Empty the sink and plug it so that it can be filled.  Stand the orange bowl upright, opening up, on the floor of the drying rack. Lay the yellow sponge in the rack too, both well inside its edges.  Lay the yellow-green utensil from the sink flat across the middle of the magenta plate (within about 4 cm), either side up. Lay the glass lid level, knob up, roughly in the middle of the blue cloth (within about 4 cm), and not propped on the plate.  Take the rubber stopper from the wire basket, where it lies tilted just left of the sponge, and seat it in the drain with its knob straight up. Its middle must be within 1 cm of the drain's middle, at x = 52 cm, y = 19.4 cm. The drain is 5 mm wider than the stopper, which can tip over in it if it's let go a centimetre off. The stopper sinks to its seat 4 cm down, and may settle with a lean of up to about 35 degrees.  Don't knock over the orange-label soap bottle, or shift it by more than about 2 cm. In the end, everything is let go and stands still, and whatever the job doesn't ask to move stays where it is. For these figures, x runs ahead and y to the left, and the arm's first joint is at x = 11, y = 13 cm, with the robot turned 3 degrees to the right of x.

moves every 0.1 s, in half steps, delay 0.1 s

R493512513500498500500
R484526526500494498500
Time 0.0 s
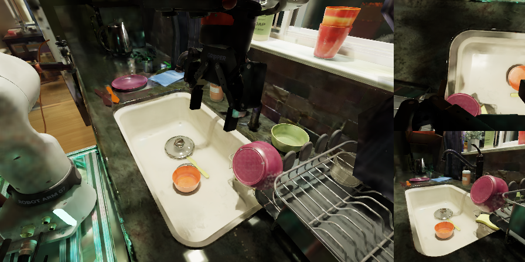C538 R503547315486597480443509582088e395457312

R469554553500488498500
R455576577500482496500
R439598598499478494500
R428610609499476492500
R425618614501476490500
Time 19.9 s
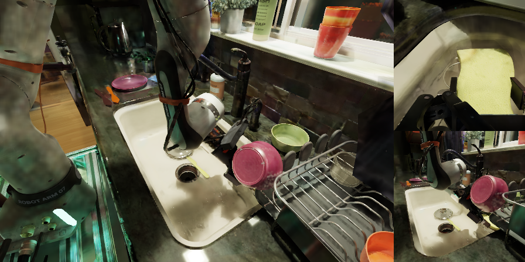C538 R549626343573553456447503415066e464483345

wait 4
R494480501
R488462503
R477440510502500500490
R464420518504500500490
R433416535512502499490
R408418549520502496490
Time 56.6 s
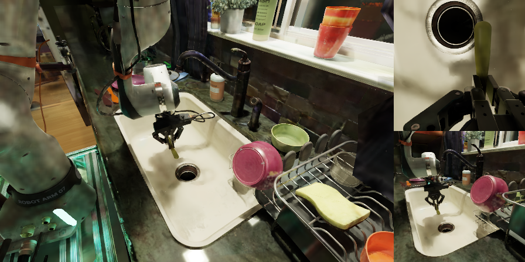C538 R466635403508600497405506468013e449474350

R415350593512548499490
R431344591508546499490
R445340592508542501490
R449346599506536503490
R448354610504534504490
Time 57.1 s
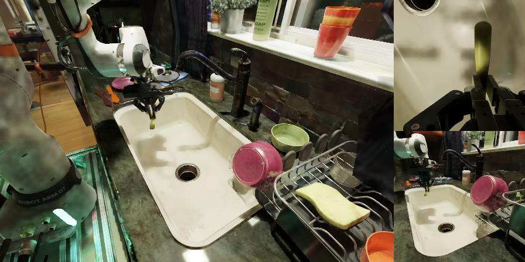C538 R449609422506600501400506500013e427462345

R435378633501526506490
R418400653499524508490
R398432669495518513490
R387458678491514515490
R384480686490510517490
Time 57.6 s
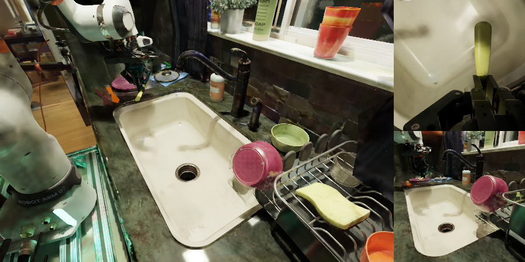C538 R434590444508600498401508513013e419461347

R384494692486510519490
R388506694486510519490
R392514693484510518490
R408546672485508515490
R422574650485508515490
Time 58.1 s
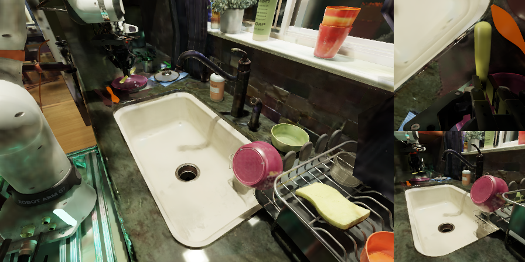C538 R413587472503600492401504517013e429474367

R452596609489506513490
R475602575491506511490
R495588549495504507490
R501568534497504506490
R501540530
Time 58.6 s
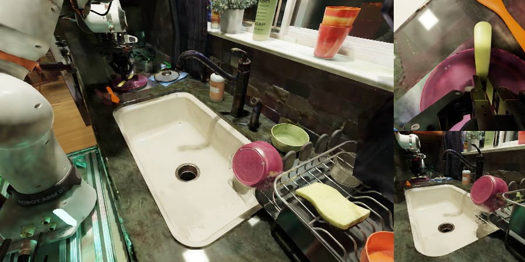C538 R407602482499599486402502519013e431488382

R499522528
R497512528
R497510526
R496512524
R498512522
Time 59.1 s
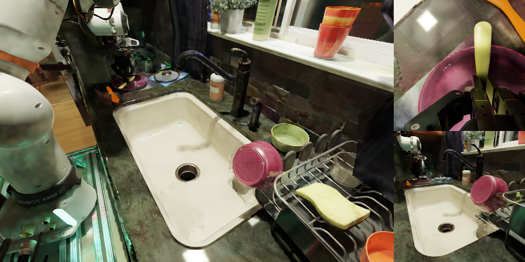C538 R407603484499599486402501519013e431491384

R498512520
R497510514
R497506508
R498502504
hold
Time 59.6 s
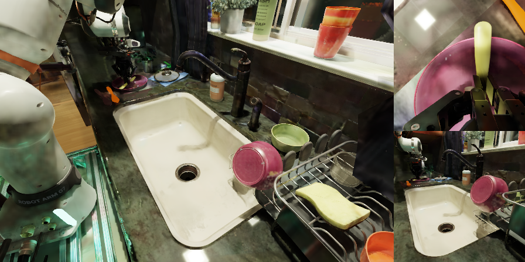C538 R407605486497599487402500520013e431493386

R500496498
R500496496
R500496496
R499498494
R499498494
R499498494
R499498494
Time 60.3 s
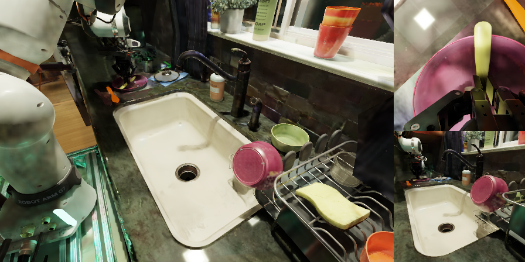C538 R407605487497599487402500520013e431493386

R499498494
R501494506
R502492518
R501494526
R501498532
R499504526
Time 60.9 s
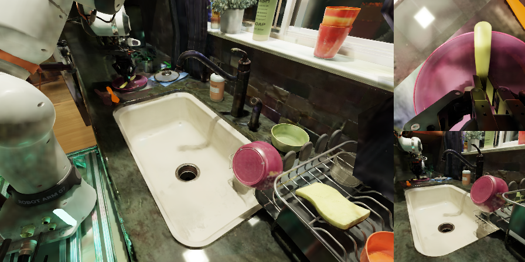C538 R407603489498599488402500519013e430494387

R498508518
R499510512
R501510508
R501508508
R501508506
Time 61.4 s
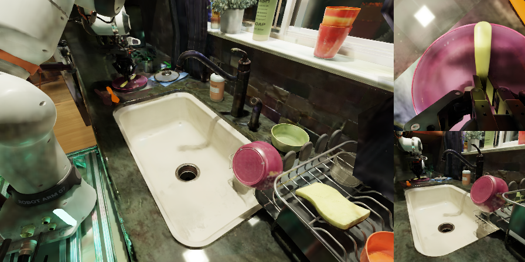C538 R407603490498599488402500519013e430495388

R499506506
R499506506
R498502504
hold
hold
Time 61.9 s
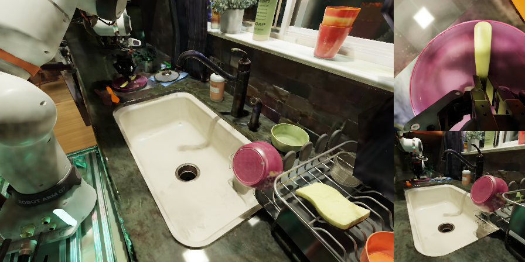C538 R407604491497599487402499520013e430497389

hold
hold
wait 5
R502498498500498498540
R502496498500498498540
R503476494500500498540
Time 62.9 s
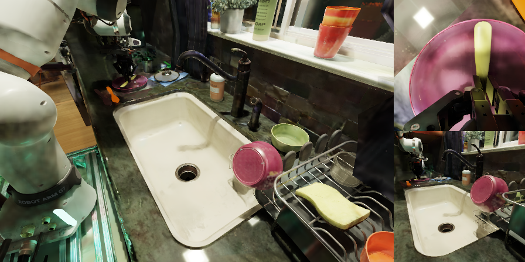C538 R407604491497599487402499519023e430496389

R505456491500500498531
R521426466504500498521
R532404441506502497511
R558426392510502495500
R582456349513504493500
